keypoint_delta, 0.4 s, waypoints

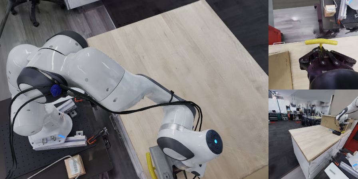R 99 920 99, -38 92 -10, -28 -1 96, 11. Camera 1014, 0 90 44, 100 0 0

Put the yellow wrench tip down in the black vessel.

R505521500497500508503500488
